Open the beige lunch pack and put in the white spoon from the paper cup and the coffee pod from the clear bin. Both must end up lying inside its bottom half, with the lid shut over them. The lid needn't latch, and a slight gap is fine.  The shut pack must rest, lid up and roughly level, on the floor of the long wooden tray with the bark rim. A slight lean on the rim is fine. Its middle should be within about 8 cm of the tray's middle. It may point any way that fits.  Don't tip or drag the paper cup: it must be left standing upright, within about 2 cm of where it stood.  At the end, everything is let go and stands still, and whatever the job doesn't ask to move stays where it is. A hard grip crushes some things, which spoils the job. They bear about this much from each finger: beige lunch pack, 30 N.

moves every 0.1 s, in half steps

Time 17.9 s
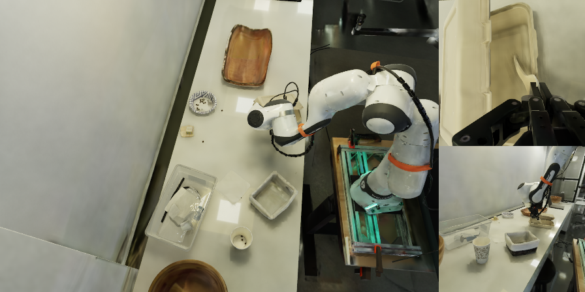C563 R572803433542577548504551414006e620667366

R531540542561514487494
R527538551561514487494
R524536559558512490494
R518532563555510492494
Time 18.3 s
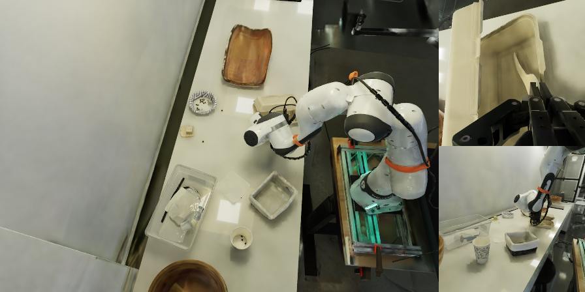C563 R578811437551560561503570429006e609675365

R514524562548508493494
R510518558543506493494
R502508544533502498494
R503510536523500501494
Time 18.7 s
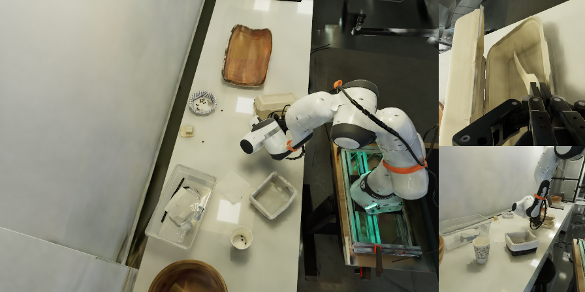C563 R579812442556547568503581441006e602682364

R501510530516498502494
R502510529512498503494
R502510527509496504494
R503510525509496504494
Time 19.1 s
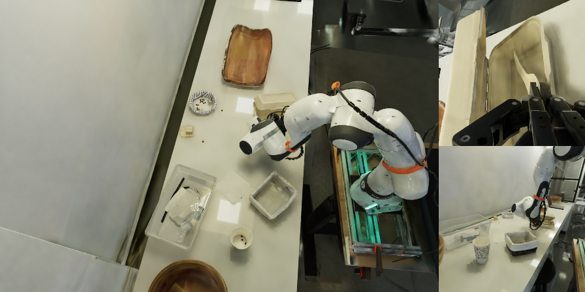C563 R579812442557545569504582443006e601684364

R501510524509496504494
R502510522507496505494
R502510522507496505494
R501506524507496505514
R502500529507496505512
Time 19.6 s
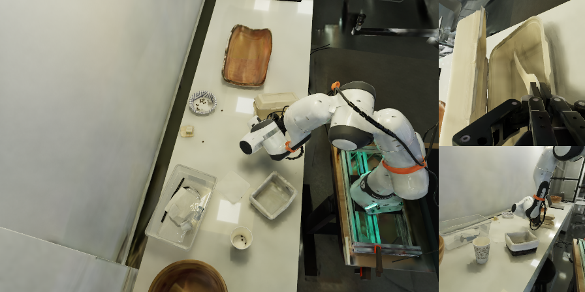C563 R579812443557545569504582443006e601684364

R501496530507496505523
R501498530507496505514
R503496531505496504523
R502496533504494506516
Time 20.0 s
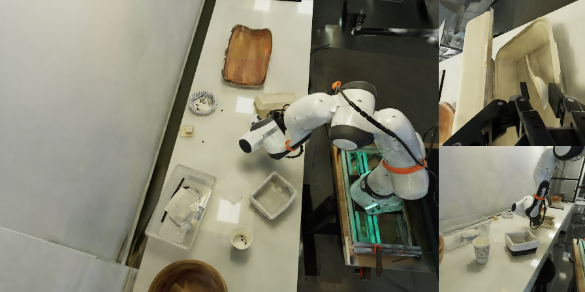C563 R579810445558543569503583445032e602683364

R502496533502494505524
R504498534502494505517
R504500534500494504522
R503500531500492504512
